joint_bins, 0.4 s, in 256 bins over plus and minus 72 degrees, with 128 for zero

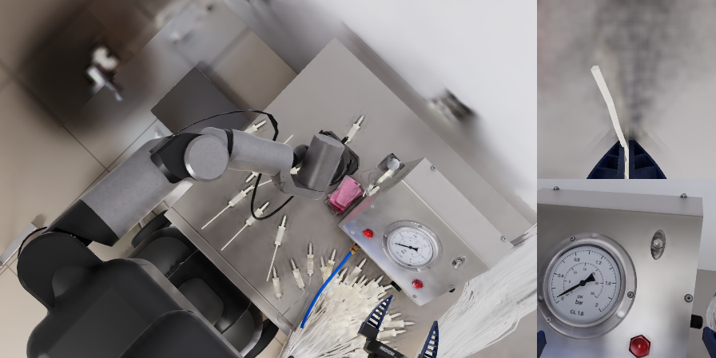R joints 29 -9 -32 -131 97 -50 34, 338 -326 210, 93 25 -28, 26 -97 -1, 102. L joints -80 17 -93 -51 -117 -46 19, 527 11 14, 41 -5 -91, -4 100 -7, 2. Camera 287 50 1232, 4 3 -100, 70 -71 1

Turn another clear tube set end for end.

128 128 128 128 128 128 128 255 128 129 128 124 127 126 126 0
